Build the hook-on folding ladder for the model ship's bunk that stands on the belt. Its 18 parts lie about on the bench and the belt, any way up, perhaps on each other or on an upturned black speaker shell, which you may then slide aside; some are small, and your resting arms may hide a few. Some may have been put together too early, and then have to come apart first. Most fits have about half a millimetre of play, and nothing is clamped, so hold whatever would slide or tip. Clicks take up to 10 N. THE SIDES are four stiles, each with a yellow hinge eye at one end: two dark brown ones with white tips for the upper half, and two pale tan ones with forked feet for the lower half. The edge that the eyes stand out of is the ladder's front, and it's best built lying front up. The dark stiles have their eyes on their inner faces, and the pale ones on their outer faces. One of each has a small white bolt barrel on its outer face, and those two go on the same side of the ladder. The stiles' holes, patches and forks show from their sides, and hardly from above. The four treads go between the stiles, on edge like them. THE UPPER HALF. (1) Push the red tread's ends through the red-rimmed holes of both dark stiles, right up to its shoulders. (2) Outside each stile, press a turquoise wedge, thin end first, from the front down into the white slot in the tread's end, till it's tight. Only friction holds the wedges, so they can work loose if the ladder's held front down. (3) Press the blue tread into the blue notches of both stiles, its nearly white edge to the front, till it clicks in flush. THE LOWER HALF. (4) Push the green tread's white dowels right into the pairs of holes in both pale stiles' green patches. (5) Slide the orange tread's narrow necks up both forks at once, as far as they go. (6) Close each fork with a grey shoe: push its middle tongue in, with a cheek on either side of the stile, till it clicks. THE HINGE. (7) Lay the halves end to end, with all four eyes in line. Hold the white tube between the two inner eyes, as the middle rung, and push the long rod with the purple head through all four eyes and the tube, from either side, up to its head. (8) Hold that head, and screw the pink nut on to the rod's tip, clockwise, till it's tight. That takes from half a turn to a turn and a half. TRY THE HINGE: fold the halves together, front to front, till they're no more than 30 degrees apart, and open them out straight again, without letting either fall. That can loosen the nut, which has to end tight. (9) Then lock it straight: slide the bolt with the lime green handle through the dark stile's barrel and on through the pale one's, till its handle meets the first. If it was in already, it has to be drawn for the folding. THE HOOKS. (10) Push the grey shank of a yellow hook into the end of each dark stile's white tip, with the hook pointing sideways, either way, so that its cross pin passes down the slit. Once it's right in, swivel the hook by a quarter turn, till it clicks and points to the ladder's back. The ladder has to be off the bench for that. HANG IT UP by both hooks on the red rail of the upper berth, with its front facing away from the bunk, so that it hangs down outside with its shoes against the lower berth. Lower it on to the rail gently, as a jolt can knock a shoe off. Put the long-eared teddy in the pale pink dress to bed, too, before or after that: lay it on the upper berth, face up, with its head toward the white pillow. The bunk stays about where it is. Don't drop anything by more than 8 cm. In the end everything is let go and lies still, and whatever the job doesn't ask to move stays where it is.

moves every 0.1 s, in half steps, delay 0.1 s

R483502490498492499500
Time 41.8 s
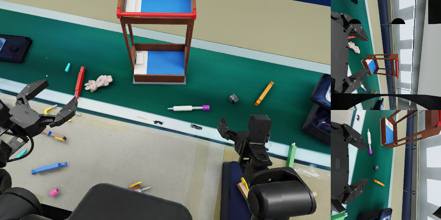C566 R565688325505561579600501494108e558678204 L423651337548524584587502450108e394672207

R463504479495484497500
R427508457488468495500
R399512440484456494500
R389510434485448491500e579468487
R389512432487444489500e594458496
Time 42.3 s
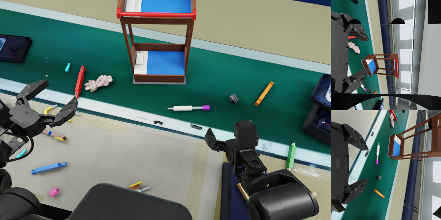C566 R544689313483568571597498525108e567674203 L423651337548524584587502450108e394672207

R395512433488442487500
R389510432491440488500
R387508433494440491500
R384510429494438493500e593424546
R388512430496438493500e586416560
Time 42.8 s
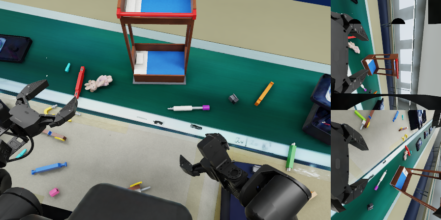C566 R514691296455575549570495572108e587662207 L423651337548524584587502450108e394672207

R400514434498438492500
R403512439499442496476
R408510442499446498476
R413508446500450500460
R419508451501454502460
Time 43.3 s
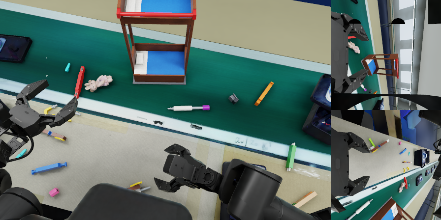C566 R490694280439577520526495596081e595651224 L423651337548524584587502450108e394672207

R417508452501454504460
R416508450499454504474
R408508444497450505487
R399510440493448504495
R414522450493456504500
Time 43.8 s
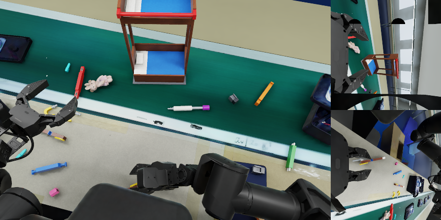C566 R466696265433574489482498598041e589651239 L423651337548524584587502450108e394672207

R432530462495466503500
R468524480496484501500
R488508495
hold
hold
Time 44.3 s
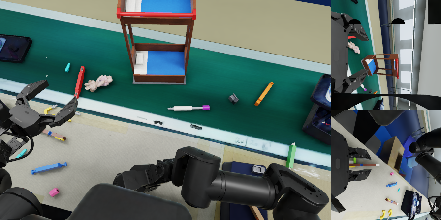C566 R458700260434572477468500595040e581653247 L423651337548524584587502450108e394672207

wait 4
R500506500
R498514499
R495532497 Le477482490
R493546498 Le469476485
R495552495 L498506499
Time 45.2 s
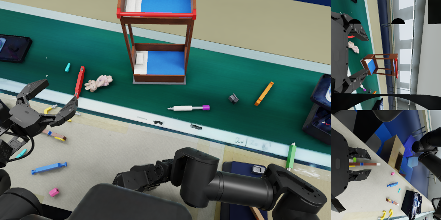C566 R457704261434572478468499595040e581654247 L423650337548523585587502450108e392670206

R495552495499502498500
R495538495
R496524493 Le467472486
R498510499500500500460 Le461468486
R499504498500500500460 L498506499
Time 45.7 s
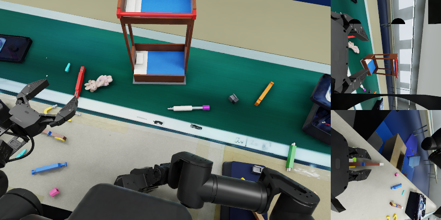C566 R456713260434572478469500595030e579656245 L423651336548524584587502450108e388667204

R500500500500500500471
R500500500500500500487
R500500500500500500487 Le475478492
R500500500500500500487 Le477480492
R503494503499504498490 L498504499
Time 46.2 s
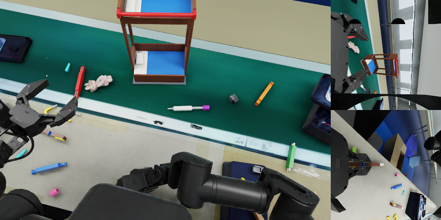C566 R456713260434572478469500595014e580657244 L423651336548524584587502450108e385664203

R506488509499508496490
R520488530499528498490
R531490548500546500490 Le478478494
R545498554498556499490 L509508494499504502500e474470486
R546496558498560501490 L516522483495508505500
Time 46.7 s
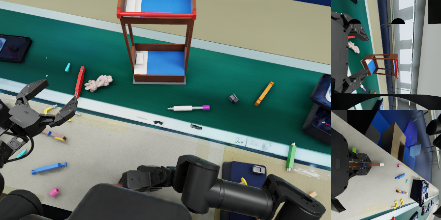C566 R462712270433574500499499600014e581660237 L423651336548524584586503450108e382661201

R548498558498562501490 L538540463490516509482
R548498558498562501490 L558556445487522512482
R546498556499562502490 L574572429483528515467
R542496557499562504490 L582582420481532515475e458438480
R543500555497562503490 L585584415479534516467e450438497
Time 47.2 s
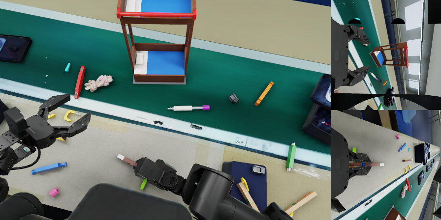C566 R475712288444574538553497584014e573670218 L437666323560540570574506433077e376653198

R542500555497562503490 L585586413480534518477
R542498557497562505490 L585584413480534518468
R545500559499562502490 L587584413479534516478
R540506549499554502490 L585582413479534516484
R529508540499544504490 L586582411479534516493
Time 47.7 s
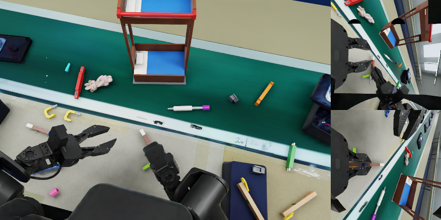C566 R487711303471573562590498544014e552680204 L457689302567562541550503414038e365645208

R519510524501526504490e480502493 L584578420481532515500
R506512509501512504490e515498502 L584578426483530513500
R507512502 L568564461489518507500e497528604
L555550489496508501500e511530574
L529526499
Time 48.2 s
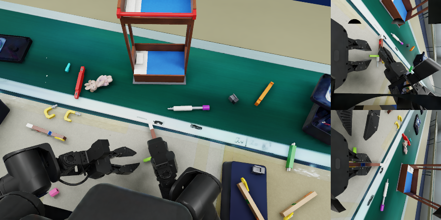C566 R490713307478572565595499532014e547680202 L474707290566572522533498406036e360649230

Re508500508 L511508495
Re508500508
hold
hold
hold
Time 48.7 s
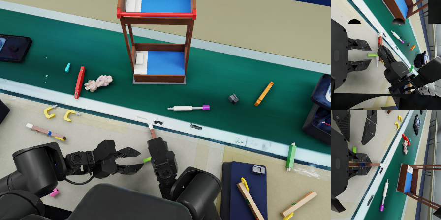C566 R490713307478572565595500532014e548680202 L476708289566572521532498405036e361651233

hold
hold
hold
L504504499
L507508502
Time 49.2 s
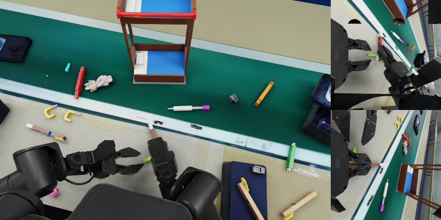C566 R490713307478572565595500532014e548680202 L476708289567572521532497405036e361651234

L514516507
L522524511
L525526510
L525526510
L519518507
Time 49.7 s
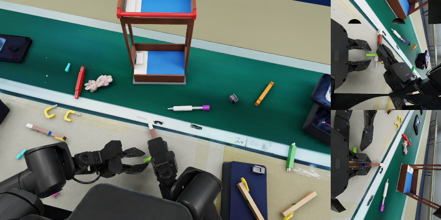C566 R490713307478572565595500532014e548680202 L481714291567572521532497405036e364655236

L512512505
L505504503500500500464
L502500501500500500464
L501498502500500500474
L502498501500500500490
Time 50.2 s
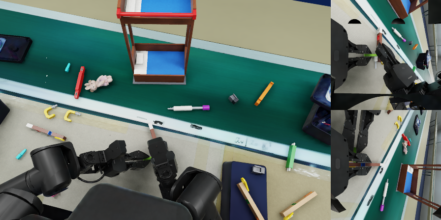C566 R490713307478572565595500532014e548680202 L482716291566572520532497405010e366658237

L502498501500500500490
L501498502500500500490
L500498506
L497498511
L493498527
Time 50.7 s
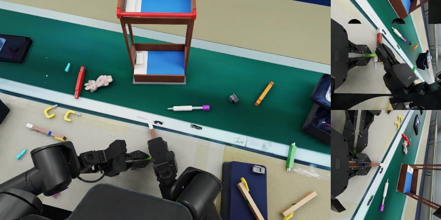C566 R490713307478572565595500532014e548680202 L482716292566572520532497405010e366658238

L488498540
L483498552
L478498566506496500490
L472498582509494502490
L467498596512492505490
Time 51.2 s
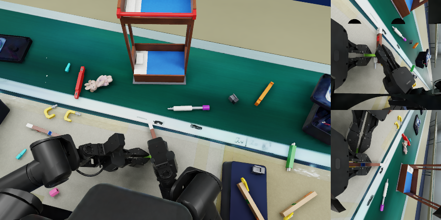C566 R490713307478572565595500532014e548680202 L482716293570571511527488405011e366658241

L467496600516490506490
L466496604519488507490
L466496604520486507490
L468496604520486507490
L468498604520486507490
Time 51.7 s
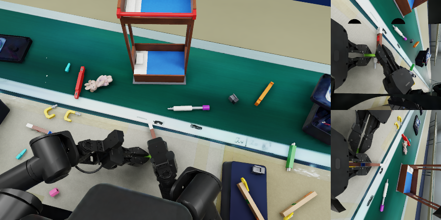C566 R489713307478572565595500532014e548680202 L481716293570571509526486404011e366657242

L468498604520488507490
L468496604520488507490
L468496604520486507490
L468498604520486507490
L467498602519486507490
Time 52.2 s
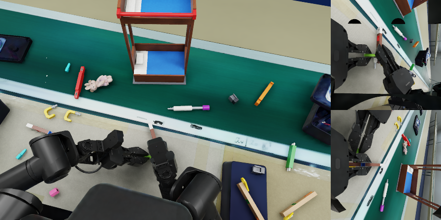C566 R489713307478572565595500532014e548680202 L481716293570570509526486404011e366657242

L468498604519486507490
L469496601521486509490
L469496601521486509490
L467498602520486507490
L468498604520486507490
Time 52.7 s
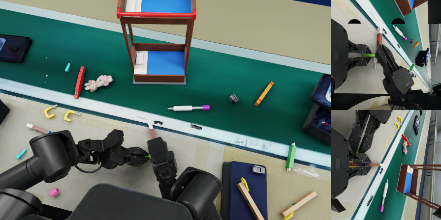C566 R489713307478572565595500532014e548680202 L481716293570571509526486404012e366657243

L500500500500500500490
hold
L499500502
hold
L499500504
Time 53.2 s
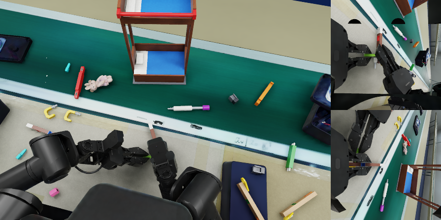C566 R489713307478572565595500532014e548680202 L481716293570571509526487404011e366657242

L499500504
L497500505
L497500505
L497500505
L499500504
L499500504
L499500504504498501514
L499500502507496502505
L501500502509494504500
L503498495509496504500
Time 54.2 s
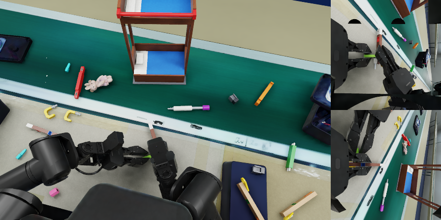C566 R490713307478572565595500532014e548680202 L480716295568572516530493405017e366657241

L509498485506498500500
L506500484504498501500
L506500484
L507500486
L505502488498500499484
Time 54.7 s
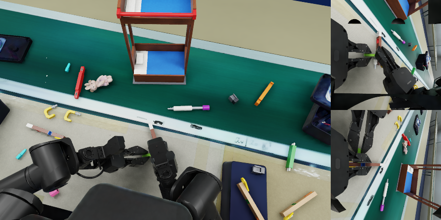C566 R490713307478572565595500532014e548680202 L481715295567572521532498405016e366657239

L503500489498500499484
L503500489498502499490
L502500493499502498490
L501500502500500500490
L498500507
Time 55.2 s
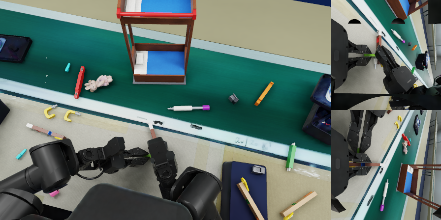C566 R490713307478572565595500532014e548680202 L481715294567571520532497405010e366657239

L496500516
L493500520
L492500523
L492500525
L492500523
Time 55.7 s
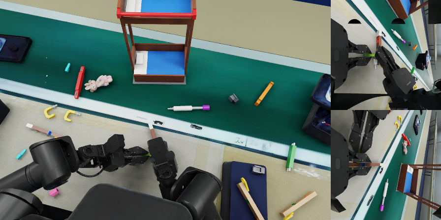C566 R490713307478572565595500532014e548680202 L481715295568571518531495405010e366657240

L492500523
L491500521
L491500521
L491500521
L491500521
L491500521
L491500521
L491500521
L491500521
L491500521
L491500521
L491500521
L491500527
L488500532504498501490
L486500539507496502490
L481500546509494504490
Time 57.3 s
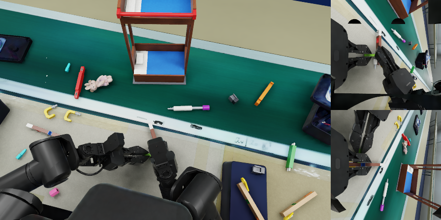C566 R490713307478572566595500532014e548680202 L481715295568571516529493405010e366657241

L480500551509494504490
L479500555509494504490
L479500553511492503490
L479498553514492505490
L478498551514492505490
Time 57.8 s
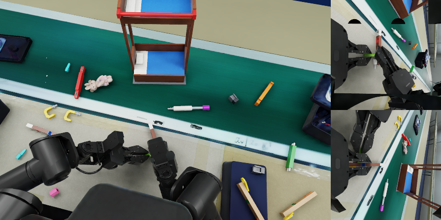C566 R490713307478572565595500532014e548680202 L481715295569571514528491404011e366657242

L480500551512492505490
L481500553512492505490
L481498553514492505490
L480500551514492505490
L480500551514492505490
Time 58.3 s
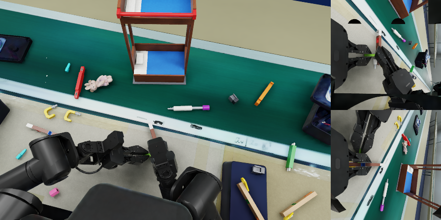C566 R490713307478572565595500532014e548680202 L481715295569571514528491404011e366657242

L481500553514492505490
L481500553512492505490
L480498551512492505490
L480498551514492505490
L480500551514490505490
L500500500500500500490
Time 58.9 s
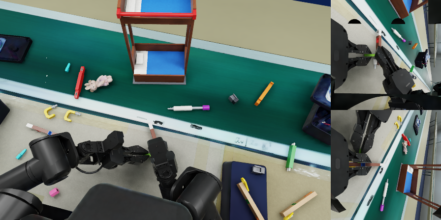C566 R490713307478572565595500532014e548680202 L481715295569571514528492404011e366657242

hold
L501500498
hold
hold
hold
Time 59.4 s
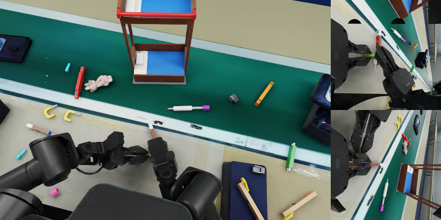C566 R490713307478572565595500532014e548680202 L481715295569571515528492404011e366657241

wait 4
L500500500502496501514
L502500499504492501505
hold
hold
L498500501501500502484
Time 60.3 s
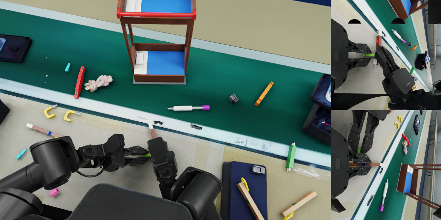C566 R490713307478572565595500532014e548680202 L482715295568571518532494405016e366658240

L498498501501500502484
L501498502500500500490
L501498502500500500490
L500498500502494499490
L499498498502490501490
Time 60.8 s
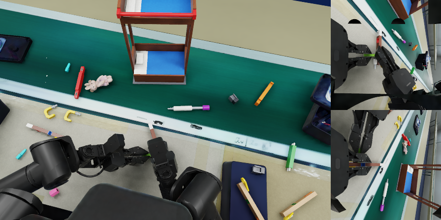C566 R490713307478572565595500532014e548680202 L481715295567571520533495406010e366658239

L501500496
L500500500498500499490
L499500502
L497498505500500500490
L496498509
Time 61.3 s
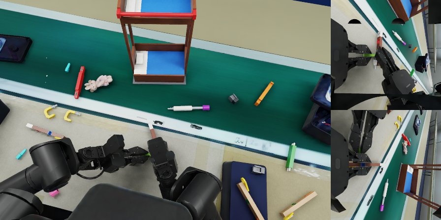C566 R490713307478572565595500532014e548680202 L481715295567571521535494407010e367658238

L497498511504500501490
L495500514
L494500516500498500490
L495500514
L496500516
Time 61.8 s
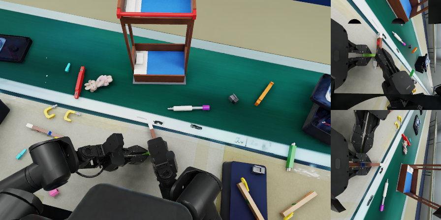C566 R490713307478572566595500532014e548680202 L481715296567571521535494407010e366658238

L495500514
L495500514
L495500514
L495500514
L495500514
L495500512
L495500512
L496500509
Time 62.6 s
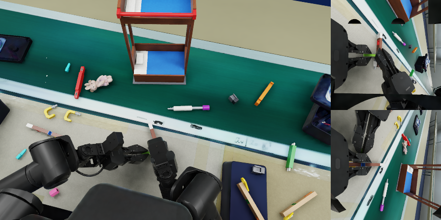C566 R490713307478572566595500532014e548680202 L480715297567571520535494407011e367658239

L496500507
L498500507
hold
hold
L501500496
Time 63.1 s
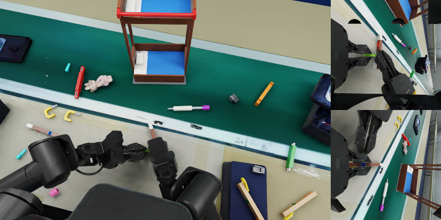C566 R490713307478572566595500532014e548680202 L480715299567571522536495407011e367658239

L501500496
L501500496
L503500495
L501500496
L501500496
L501500496
hold
L499500502
L496500509
L494500518
L491500529
L487498537
L483498544
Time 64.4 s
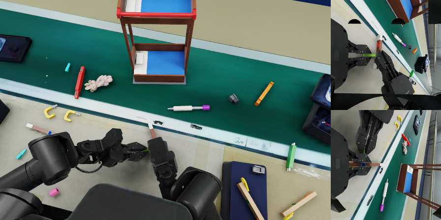C566 R490713307478572566595500532014e548680202 L480715299568571519534492406011e367658240

L481500546507496502490
L488498534
L497500511
L497500505
hold
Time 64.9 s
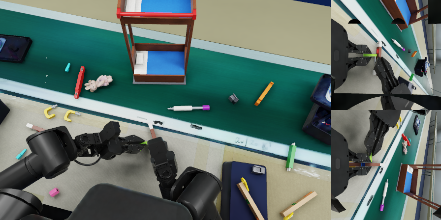C566 R490713307478572566595500532014e548680202 L477715307567571522536495407010e366657242

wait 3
L484486496
L469472492
L435474505
Re518498514 L406482519501500504490
R500500500500500500514e523498517 L385496533502498506490
